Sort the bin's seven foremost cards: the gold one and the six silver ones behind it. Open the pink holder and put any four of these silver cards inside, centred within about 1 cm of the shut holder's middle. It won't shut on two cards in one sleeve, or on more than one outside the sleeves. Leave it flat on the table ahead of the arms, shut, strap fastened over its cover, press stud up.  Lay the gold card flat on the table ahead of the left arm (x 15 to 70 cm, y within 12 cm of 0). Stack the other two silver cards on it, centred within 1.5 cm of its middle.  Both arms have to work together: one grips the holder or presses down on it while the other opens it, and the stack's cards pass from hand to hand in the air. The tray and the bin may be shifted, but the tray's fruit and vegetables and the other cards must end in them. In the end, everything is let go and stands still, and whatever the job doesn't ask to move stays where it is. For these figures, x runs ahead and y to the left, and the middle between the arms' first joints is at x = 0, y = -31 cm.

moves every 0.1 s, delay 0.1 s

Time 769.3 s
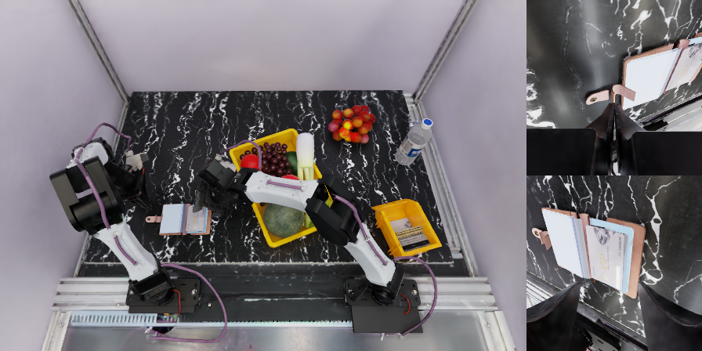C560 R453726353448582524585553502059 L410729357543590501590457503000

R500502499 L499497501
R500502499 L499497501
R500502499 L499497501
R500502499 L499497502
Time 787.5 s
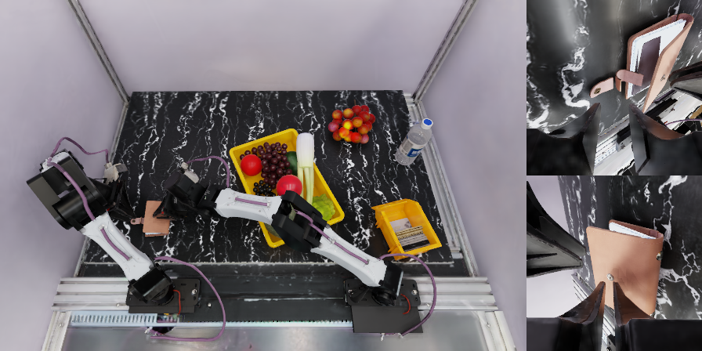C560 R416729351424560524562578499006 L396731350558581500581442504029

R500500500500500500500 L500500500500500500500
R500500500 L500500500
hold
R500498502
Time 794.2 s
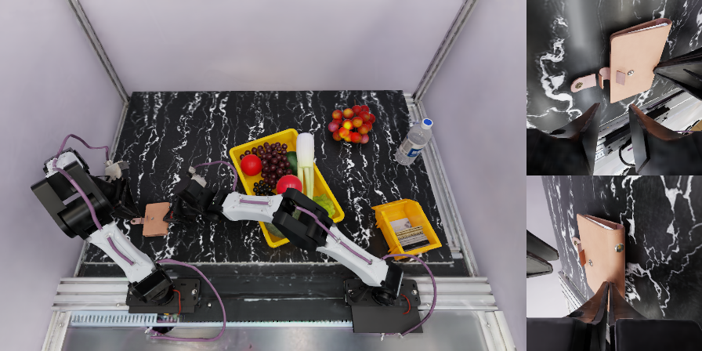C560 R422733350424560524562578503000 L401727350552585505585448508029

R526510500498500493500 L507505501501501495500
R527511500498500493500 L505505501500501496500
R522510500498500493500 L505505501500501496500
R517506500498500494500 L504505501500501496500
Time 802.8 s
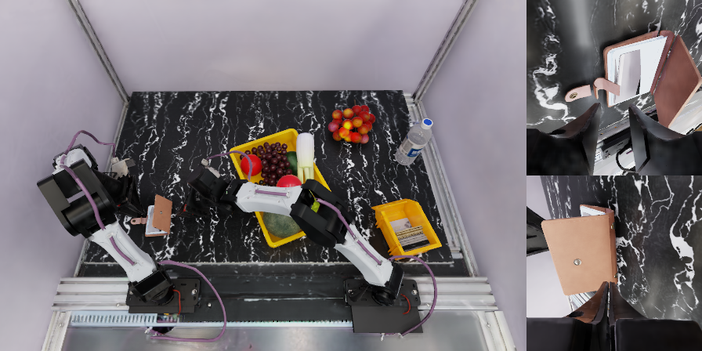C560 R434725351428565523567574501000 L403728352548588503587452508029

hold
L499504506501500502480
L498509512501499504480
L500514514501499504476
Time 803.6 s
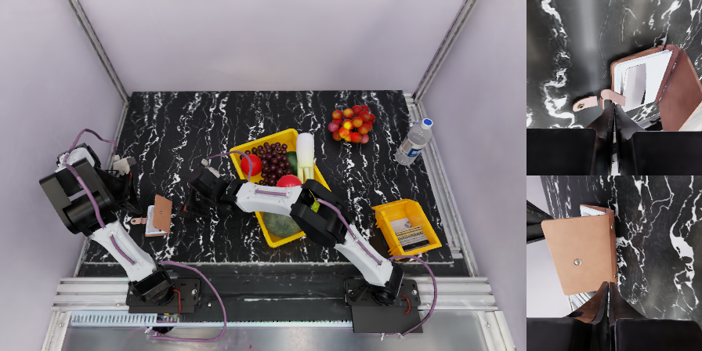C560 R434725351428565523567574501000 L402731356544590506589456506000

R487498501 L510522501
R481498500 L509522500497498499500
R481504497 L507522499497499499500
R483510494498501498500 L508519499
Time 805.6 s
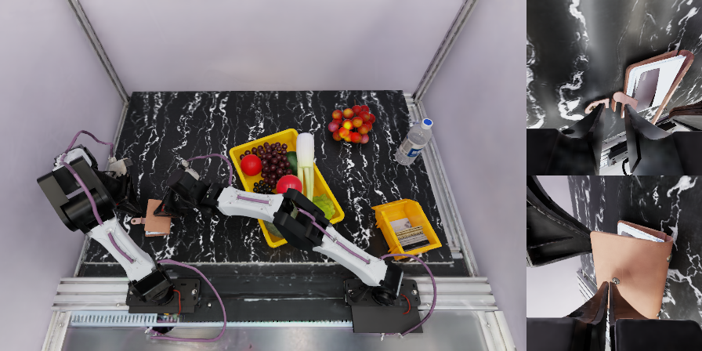C560 R416726352421557523559581501000 L399733355544590505589456511022

R509526496500500491500 L488490481502503499505
R509527496500500492500 L492491486502503499500
R508526496500500493500 L495491489
R508527496500500493500 L498491492
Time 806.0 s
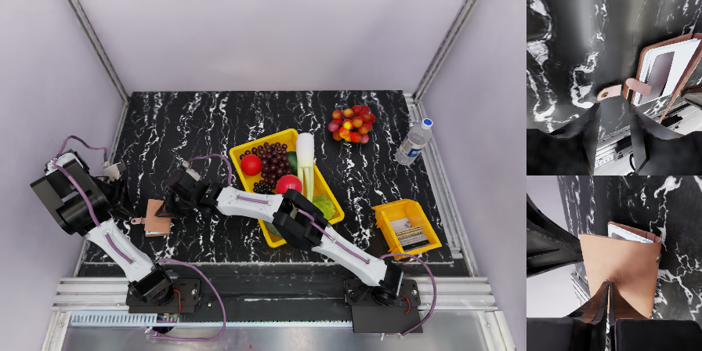C560 R417728352424560524562579500000 L395732351545589505589455510029

R509529496500499492500 L499491493
R509528496500499492500 L499491493
R508525496500499493500 L499490493
R508521496500500494500 L499491494
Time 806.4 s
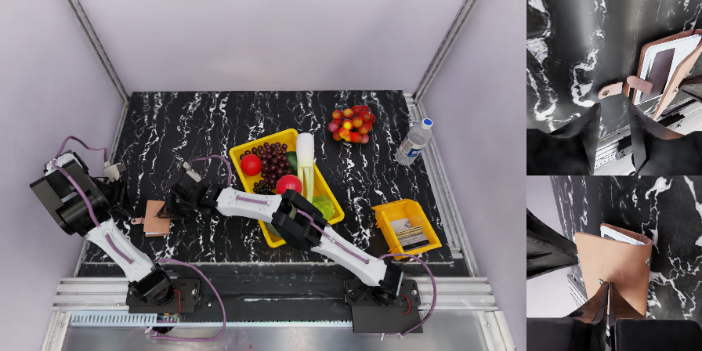C560 R417730352425561523563578500000 L395732350546589504588454508029

R507517496500500494500 L499492497
R507516496500500494500 L500493499
R507516496500500495500 L500496501
R506515496500499495500
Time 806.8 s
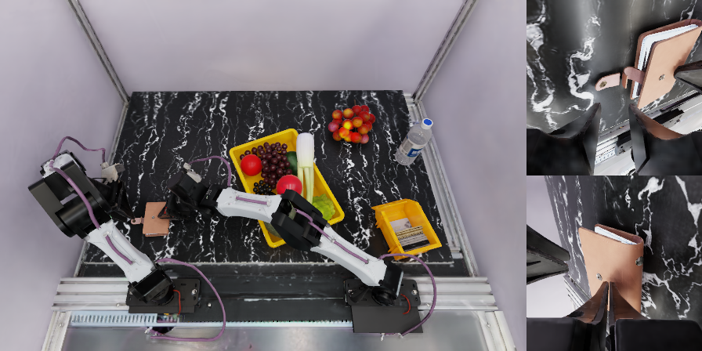C560 R418732352426562524564577500000 L395730349546589504588454508029

R505514496500499496500
R504511496500499497500
R504509497
R503507498
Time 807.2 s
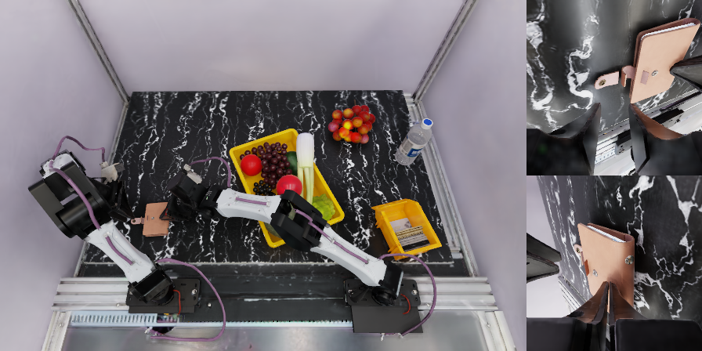C560 R418733351427564524566575501000 L395730349546589505588454507029

R503506498
R503506498
R503506498
R503506498
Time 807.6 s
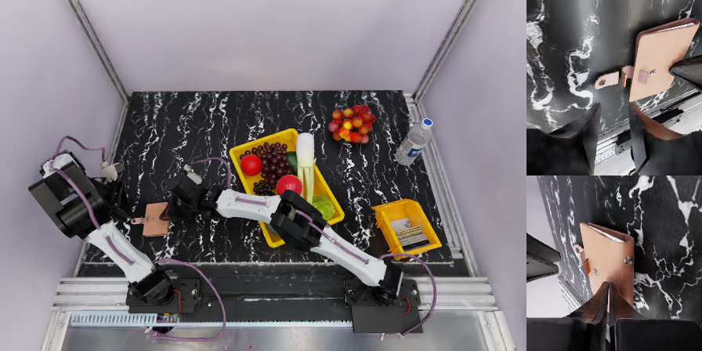C560 R418733351426563524565576501000 L395730349546589505588454507029

R503506498
R503506498
R503506498
R503506498
R503506498
R503506498
R505507498 L498505501500499502500
R507508497 L497509501
R509509496 L497513500499500503500
R511509496499500497500 L498515498498500503500
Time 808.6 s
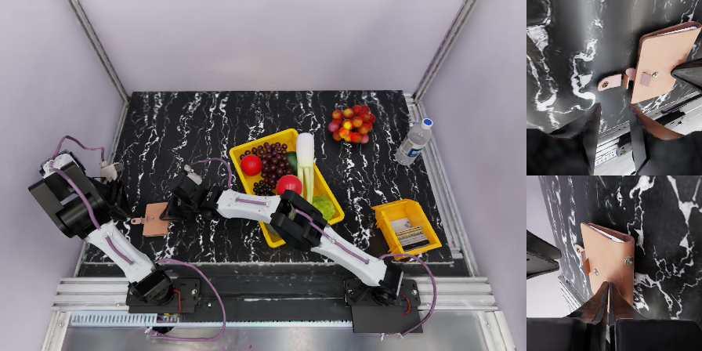C560 R418733351425562524564577501000 L394730350545589506589455507029

R511510496498500495500 L500516497498500503500
R511510496498500494500 L500516497498500502500
R510509496497500494500 L501516498
R511510496497500493500 L501516498498500502500
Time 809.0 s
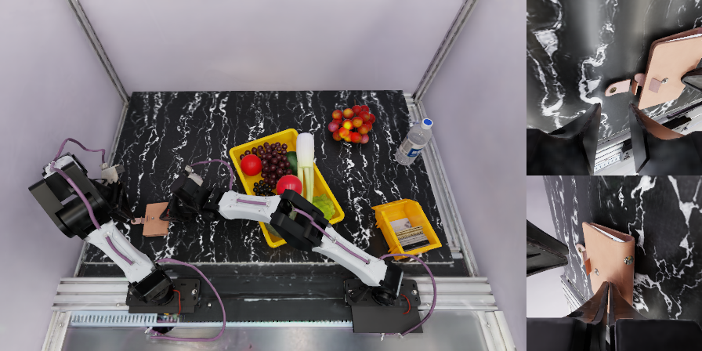C560 R418733351424560525562578502000 L393733350542591506590458508029

R511510496497500493500 L502513498
R511510496497500493500 L503510497
R510509496498500494500 L505507498498501499500
R509508496498500494500 L508506498498501497500
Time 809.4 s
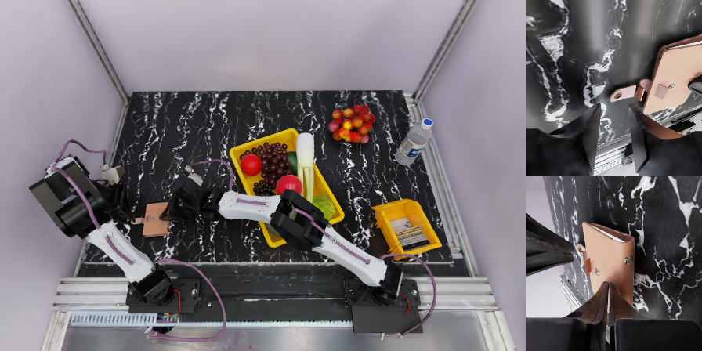C560 R418733351424560525562578502000 L393735350540591506591459508029

R509509497498500494500 L510505498498501496500
R507508497498500495500 L512505498498501494500
R506508498498500496500 L513504498498501493500
R505508498498500496500 L514502498499501492500
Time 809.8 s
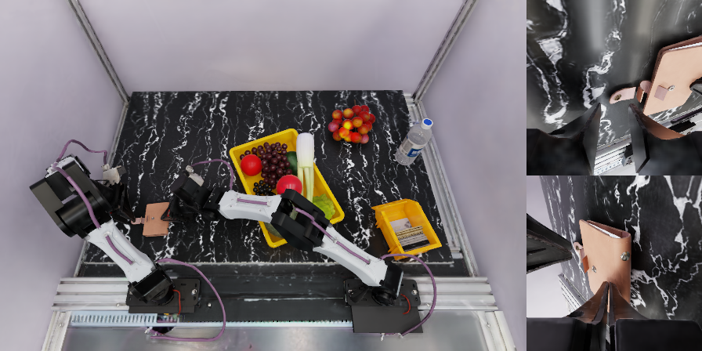C560 R419733351425562524564577502000 L393736350541591506591459508029

R505508498499500497500 L515499498499501491500
R504508499499500497500 L515496498499501490500
R503507499 L515494499500501489500
R503507499 L514493500500501489500
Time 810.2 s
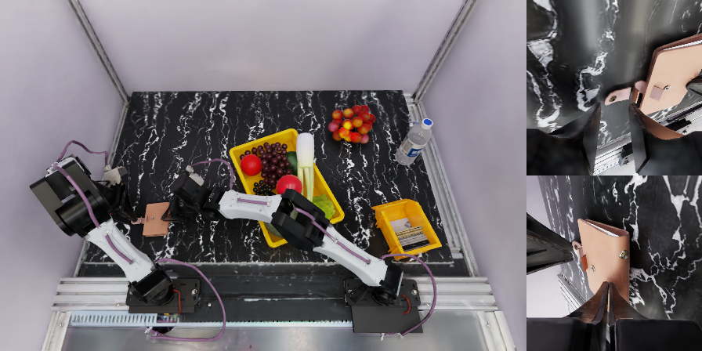C560 R420733351426562524565576501000 L395736349544590505589455509029

R503507499 L512491501501501489500
R503507499 L512490502501501489500
R503507499 L512491502501500490500
R503507499 L512493502501500491500
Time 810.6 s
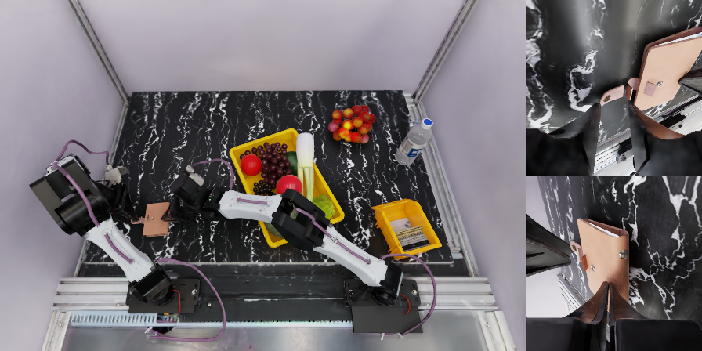C560 R420733351426563524565576501000 L396734349548588504587452508029

R502507499 L511494501501500492500
R502507499 L511495501501500492500
R502507499 L511495501501500492500
R502507499 L511495501501500492500
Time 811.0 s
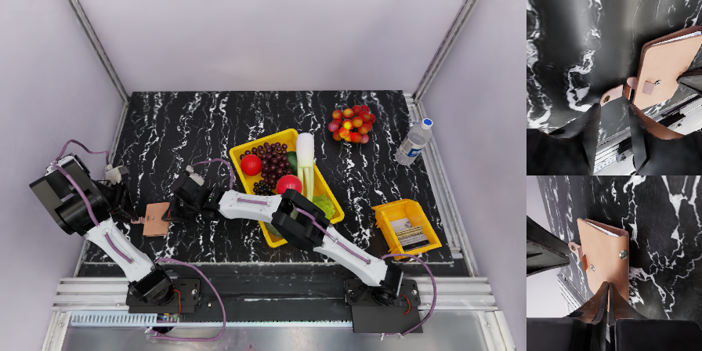C560 R420734351426563524565576501000 L396734349549587504587451507029

R502507499 L510495501501499492500
R502507499 L508497500500499494500
R502507500 L503498500
R502507499 L498500500
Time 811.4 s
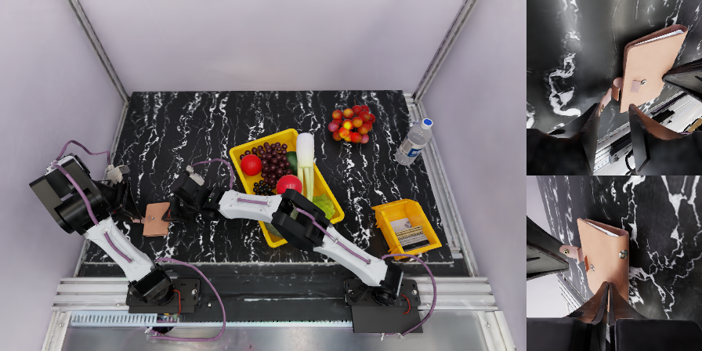C560 R420734351426563524565576501000 L400733350556583505582444508029

R502507499 L495501500
R502507500 L495502500501501503500
R502507499 L495502500501501503500
R502507499 L495502500500501503500
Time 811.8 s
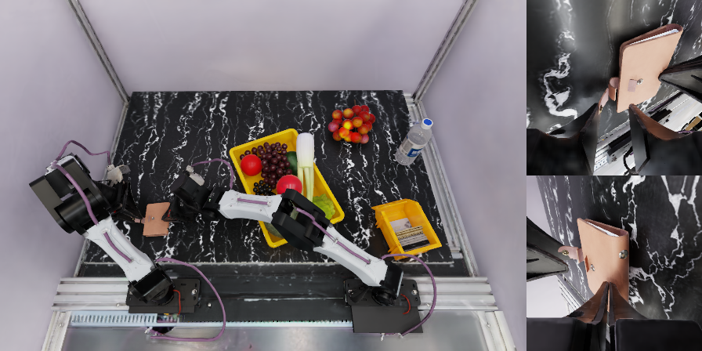C560 R420734351426563524565576501000 L400732350557582505582443508029

R502507500 L495502500500500503500
R502507499 L495502500500500503500
R502507499 L495502500
R502507499 L496502500
R502507499 L497501500
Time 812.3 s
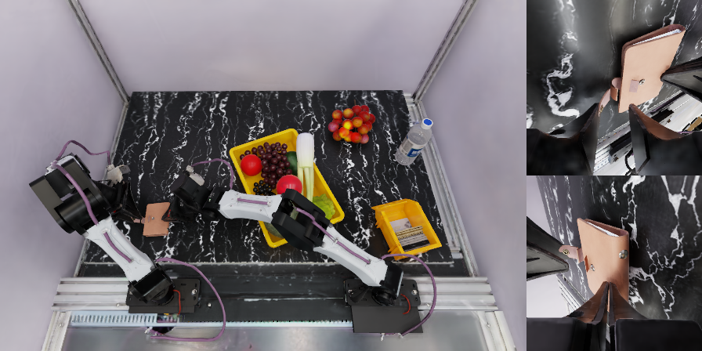C560 R420734351426563524565576501000 L400733350556583505583444507029

R502507499
R502507499
R502507499
R502507499
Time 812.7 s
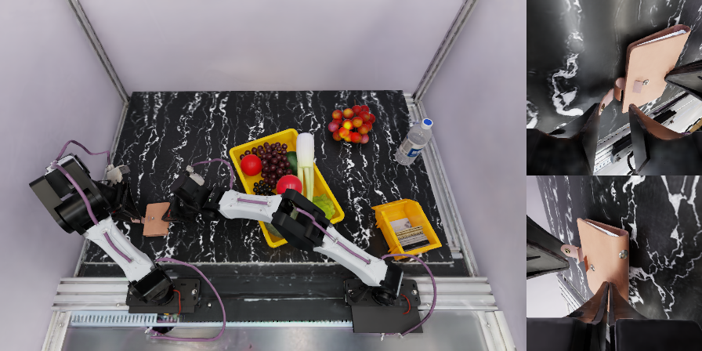C560 R420734351426563524565576501000 L399733350555584505583445507029

R502507499
R502507500
R502507499 L504496500500500498500
R502507499 L507493500501500495500
R502507499 L511489500501500493500
R502507500 L515485500501500492500
R502507499 L519483501501500493500
R502507500 L522482502501500494500
R502507499 L525483503501500498500
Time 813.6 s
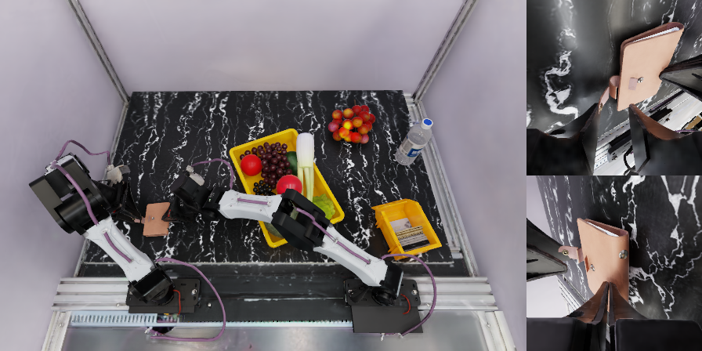C560 R420734351426563524565576501000 L400732349557582505582443508029

R502507500 L529484503501500501500
R502507499 L531488502500500504500
R502507499 L529494501500499506500
R502507499 L523499501499499507500
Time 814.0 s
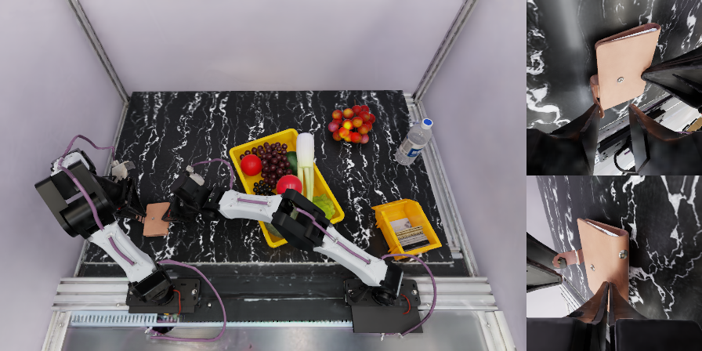C560 R420734351426563524565576501000 L406728350553584505584446507029

R502507499 L518502500499499507500
R502507499 L512503500499499505500
R501506499 L508503500499499503500
R501506500 L507502500
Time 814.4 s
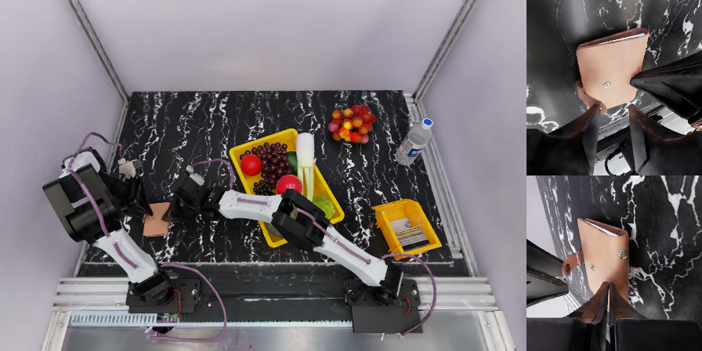C560 R420734351426563524565576501000 L410727351548588505587452508029

R501506499 L507502499
R502507500 L507502499
R502506500 L507502499
R502507499 L507501499
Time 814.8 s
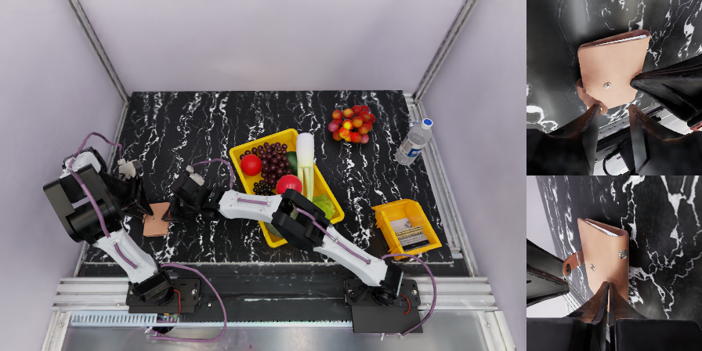C560 R420734351426563524565576501000 L410728351547588505588453509029

R501507500 L506501499
R502507499 L504500499
R501506499 L503500499
R501506499 L503500499
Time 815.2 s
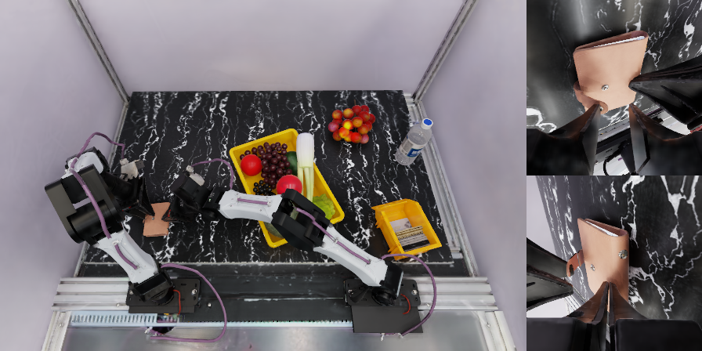C560 R420734351426563524565576501000 L411728351546589505588454508029

R501506500 L503499499
R502506500 L503499499
R501506500 L502499499
R501506500 L502499499
R501506500 L502499499
R501507499 L502499499
R501506499 L502499499
R501506499 L502499499
R502507500 L502499499
R502507500 L504501499
R501506500 L505503500500500500500
R501506499 L507505500499500501500
R501506500 L507505500499500503500
R501506500 L504506501500500504500
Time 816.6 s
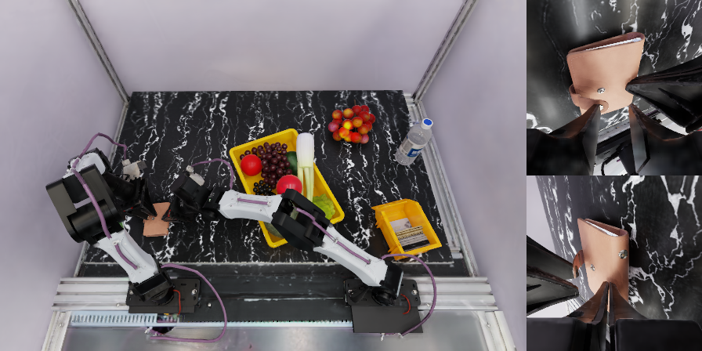C560 R420734351426563524565576501000 L413729350547588504588453508029

R501506500 L500506502501499504500
R501506500 L496506505502499505500
R501506500 L492507508504499506500
R501507500 L491508509504500506500
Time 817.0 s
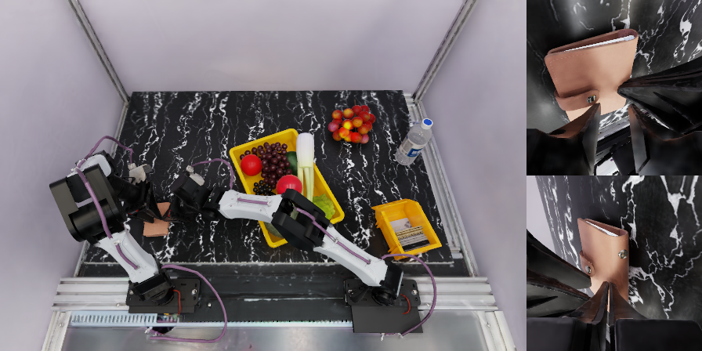C560 R420734351426563524565576501000 L416731348548588501587452510029

R501506499 L491509509504500506500
R501506500 L490507509504500506500
R501506500 L490506509504500505500
R501506500 L490505508504501505500
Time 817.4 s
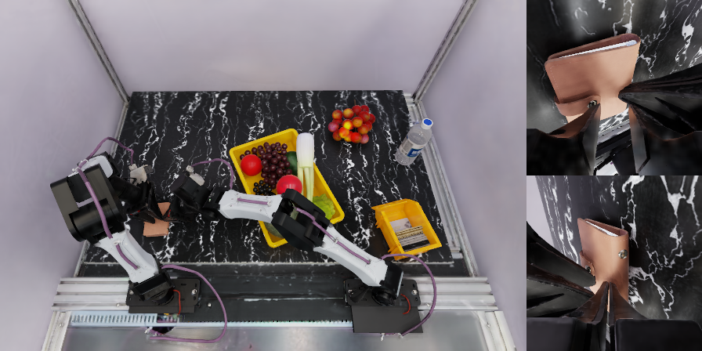C560 R420734351426563524565576501000 L416732349548588502587452510029

R501506500 L489505508504501505500
R501506499 L490505508504501505500
R501506500 L490505508504501505500
R501506500 L490505508504501505500
R501506500 L490504507503501505500
R501506500 L491504507503501505500
R501506500 L491504507503501505500
R501506500 L491504507503501505500
R501506499 L491504507503501504500
R501506500 L491504507503501504500
R501506500 L492504507503501504500
R501506500 L492503507503501504500
R501506500 L493503507503501504500
R501506500 L493503507503500504500
R501506500 L493503507503500503500
R501506500 L493503507503500503500
R501506500 L493503507503501503500
R501507500 L493503507503501503500
R501506500 L493503507503501503500
R501506500 L493503507503501503500
R501506500 L493495507503501503500
R501507500 L493487507503501503500
R501506500 L492483506503501507500
R501506500 L491478505503501510500
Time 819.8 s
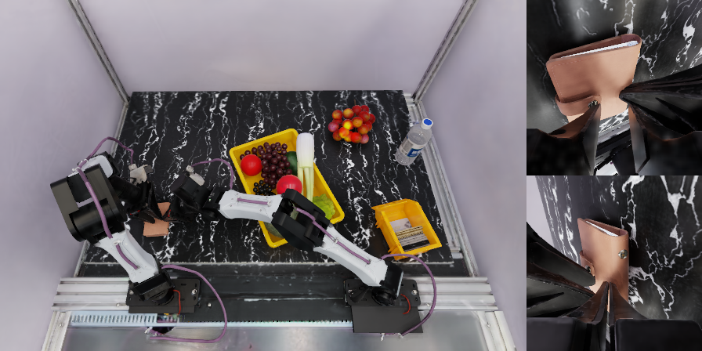C560 R420734351426563524565576501000 L415732349546589502588454510029

R502499500 L497476499501500511500
R503491500 L506475487495499509500
R506482500 L512479481491498507500
R507474501 L513482477489497505500
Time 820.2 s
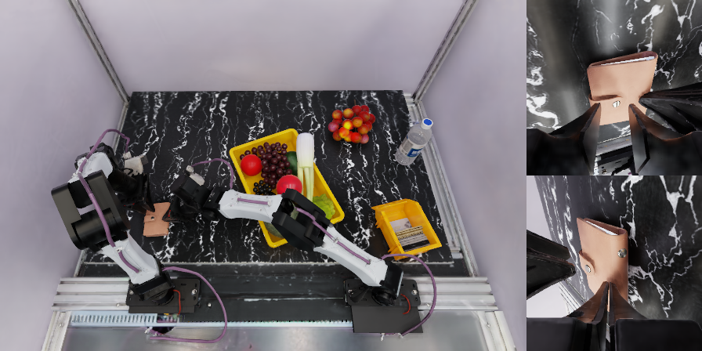C560 R421734350427564524566575501000 L409729355528595511596472503029

R511467503500500499500 L513485475488496503500
R513461506501500500500 L514486473488495501500
R512456508503500502500 L515488474489496498500
R502439514505500509500 L516490474489496496500
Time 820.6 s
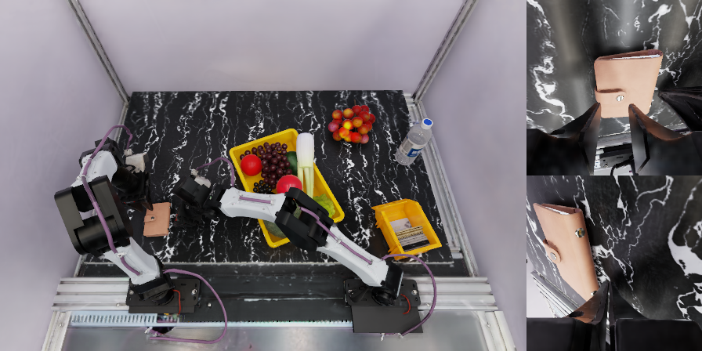C560 R430737347439577519578563498000 L408726355517598510598482504029

R497435518507501513500 L517492474489497494500
R490432523508502516500 L518493474489497493500
R481431524509502519500 L519493475490497492500
R473431525510502522500 L518493475490498492500
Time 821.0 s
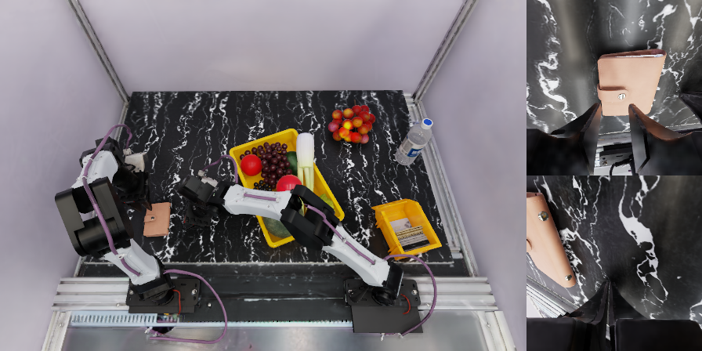C560 R438737345447584515584554497000 L407726355514598510599485506029

R469431524510502523500 L517494476490499492500
R467431525510502524500 L516496478491499493500
R466431525510502524500 L513498481492500494500
R466431525510502525500 L510498485493500495500
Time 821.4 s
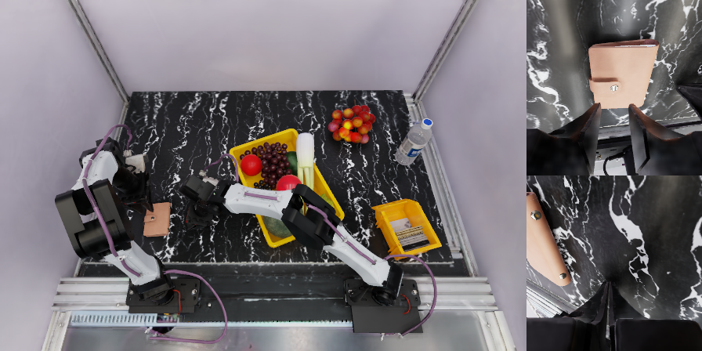C560 R440737345449585515585552497000 L410725353517598507598482508029

R466432524510502524500 L506499488495500497500
R466438521510502523500 L503499493497500498500
R467451517509501521500 L501500497
R471468512507500517500
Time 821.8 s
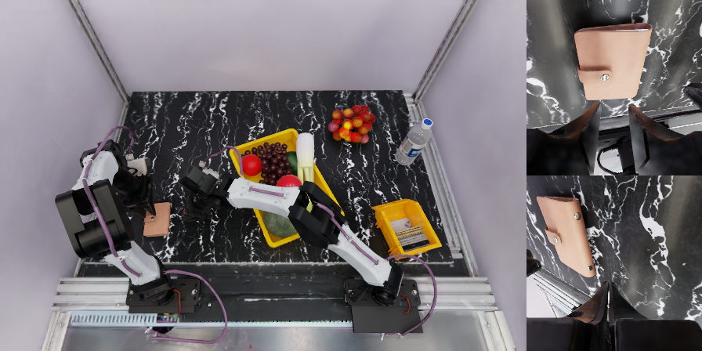C560 R437726348442579519581559498000 L412724349521598502597479509029

R478484508505500512500
R483492505503500509500 L498501501
R486495504502500507500 L498501501
R489497503501500505500 L498501501
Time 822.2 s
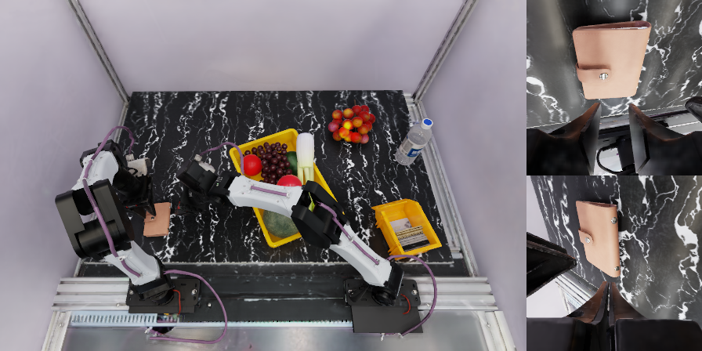C560 R433721350435573522575566500000 L412724349521598502597479509029

R493500501501500503500
R495504500
R499509499
R501511498
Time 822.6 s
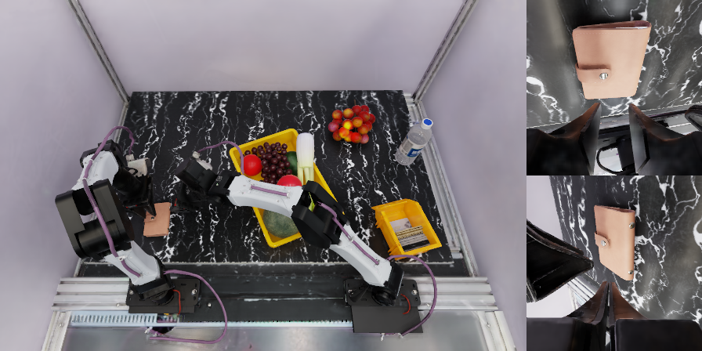C560 R430718352432569524571570501000 L412724349521598502597479509029

R501511497
R502511497
R502511498
R502508499
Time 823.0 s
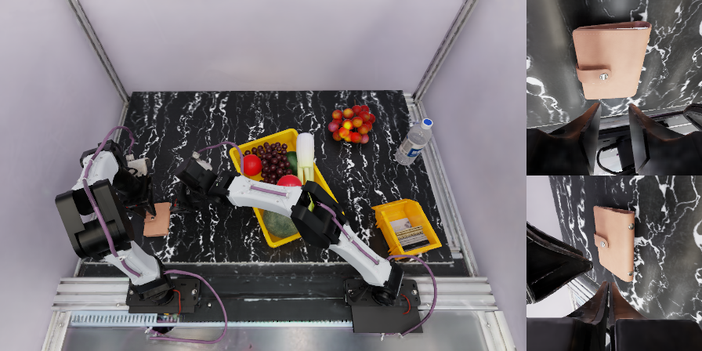C560 R430719352432569524571570501000 L412724349521598502597479509029

R502504499
R502502499
R502501499
R502501499
R502501499
R502501499
R502501499
R502501499
R502501499
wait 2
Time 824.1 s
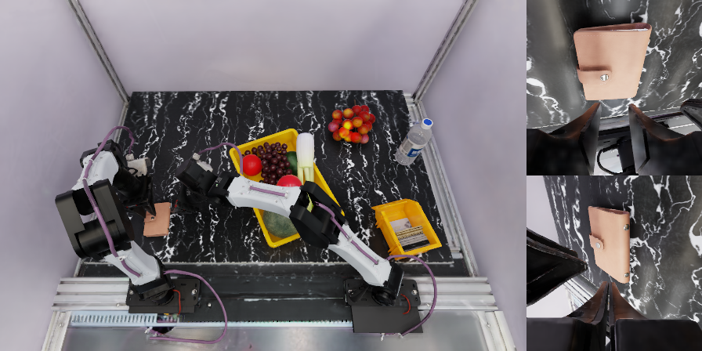C560 R431720352432570524572569501000 L412724350521598502597479509029

R506496500
R511492500500500498500
R517485501500500497500
R521473502501499498500
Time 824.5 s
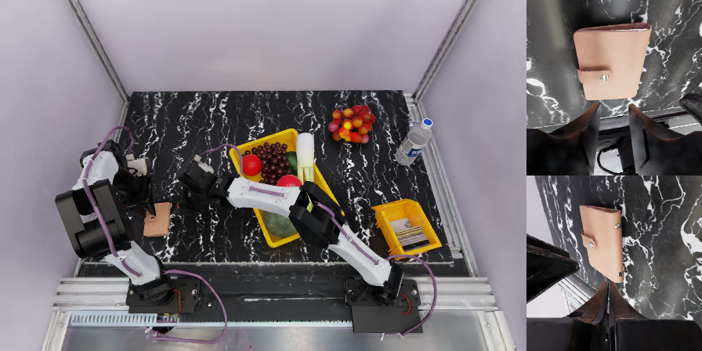C560 R432723351435572522574567500000 L412724350521598502597479509029

R527460504502499498500
R531450507503499499500
R537446510504500499500 L502496505501501498500
R541449510503500497500 L505493511501503497500
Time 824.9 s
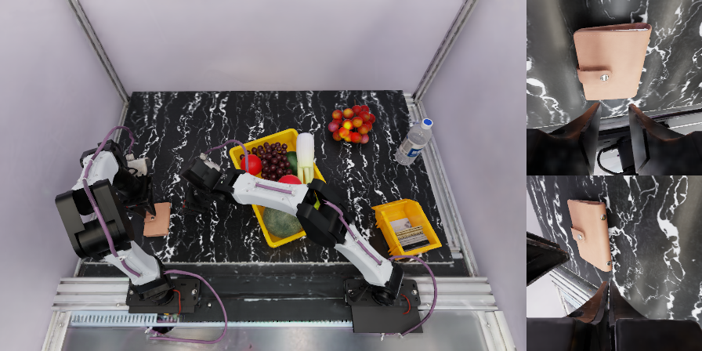C560 R439718351439576522578563499000 L412724350521598502597479509029

R549457511502501496500 L508487520503504494510
R554462513502502495500 L511481528504505491510
R563469516502505494500 L515477535505506488514
R567470520502506494500 L519476536504507486507
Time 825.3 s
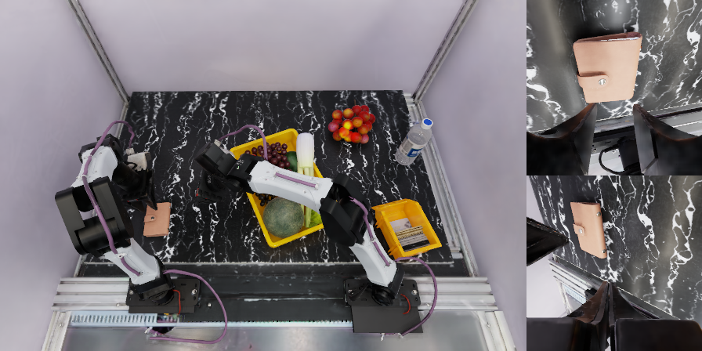C560 R452708354443578524580560497000 L412721355524597505597476505039

R571469523502508494500 L522475536503507485512
R573469525502509494500 L523474536503507484507
R575470525502510493500 L524474534503506483512
R576473524502510492500 L523474532502505483507
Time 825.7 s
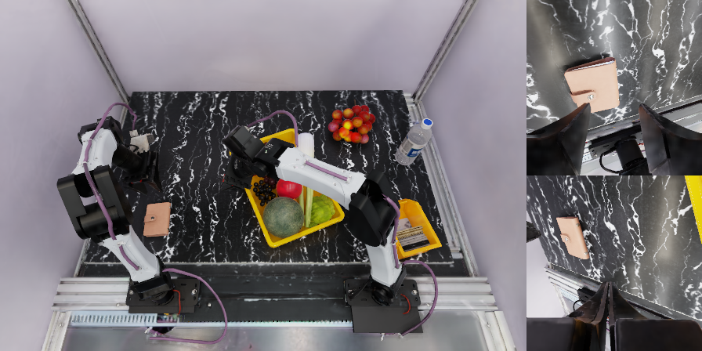C560 R475699363450582529583555488000 L416713368535593509594465496052

R577475522501511491500 L523475529502504484510
R579477522501512491500 L523476527501504484506
R580481519500513490500 L522478524501504485509
R581483517500514490500 L521479522500503485505
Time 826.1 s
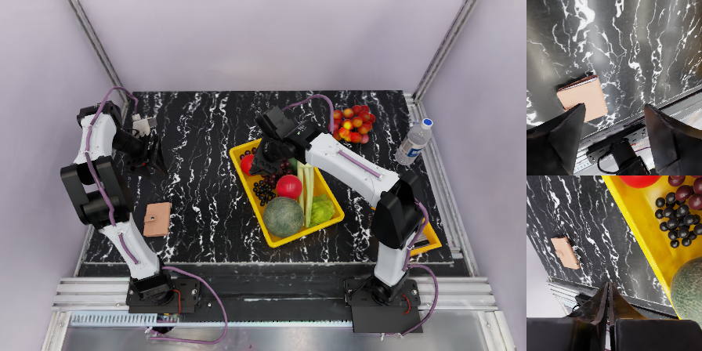C560 R494693370458584534583551478000 L420708376544589511590456492062

R580488511499514489500 L519482519500503487507
R580492505498514489500 L518484517499502488500
R579498498498513489500 L517486514499502489505
R579502493498513490500 L516487512499502490500
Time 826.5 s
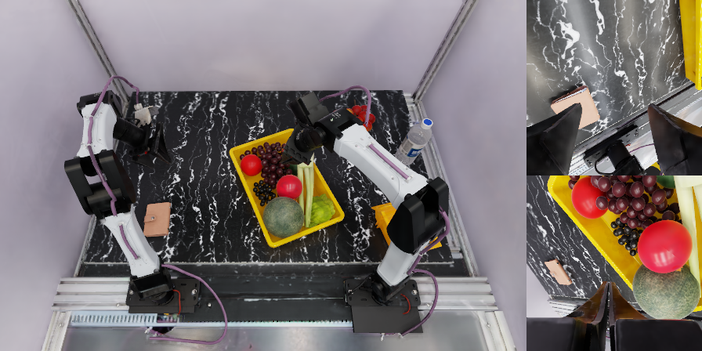C560 R516690375470588538582544464000 L422704383552585511586449490070

R579507487498514490500 L513490508499501491500
R578510484498514490500 L511493504499501493500
R577514481497515491500 L510495502499501494500
R576517478497516491500 L508496502500501495500
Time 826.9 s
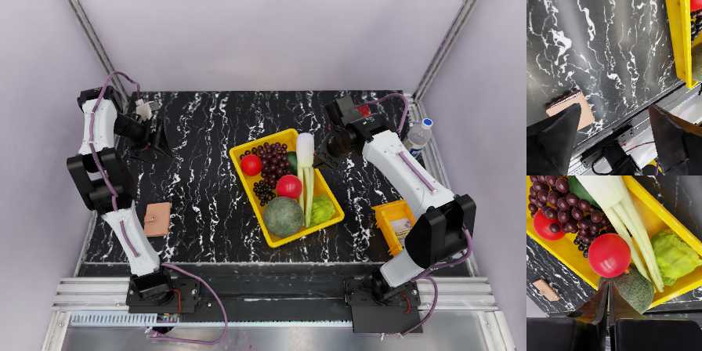C560 R539692372482591538578536449000 L424702385555583510583446489071

R576519477497517491500 L508496503500501495500
R576520475496519491500 L507496503500501495500
R575519476496521491500 L507497503500500496500
R575520476495522491500 L505498502
